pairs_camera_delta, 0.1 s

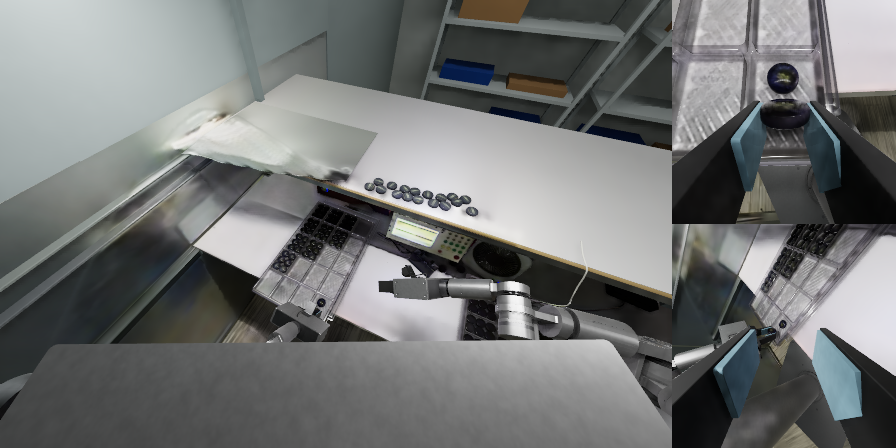R 147 174 638, -68 17 72, 74 14 66, 41. L -75 303 775, 27 11 96, 88 37 -29, 28. Base. Camera 839, 0 -62 -79

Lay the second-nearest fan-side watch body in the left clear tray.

R: position x=+0 y=+0 z=+0 rotation rx=+0.0 ry=+0.0 rz=+0.1 grip=+1 | L: position x=+0 y=+5 z=+7 rotation rx=+0.0 ry=-0.2 rz=-0.1 grip=-6 | base forward=+0 left=+0 turn_left=+0.0
